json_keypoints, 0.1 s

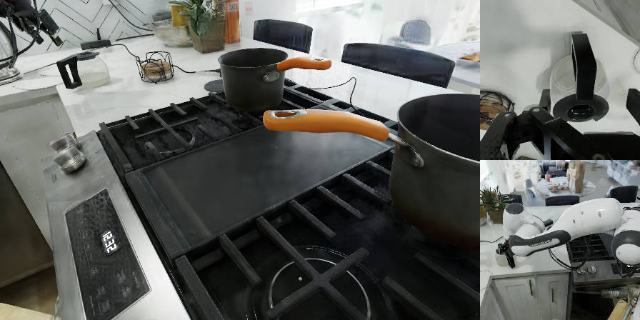R 711 172 163, 41 -5 -91, 15 99 2, 75. Camera -58 -641 333, 80 25 -54, 26 -96 -5
{"arm": {"points": [662.0, 177.6, 272.8, 703.5, 125.3, 162.4, 718.0, 218.9, 164.2]}}

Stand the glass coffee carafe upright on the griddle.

{"arm": {"points": [680.5, 182.9, 263.1, 723.4, 128.2, 154.5, 738.1, 221.4, 154.3]}}
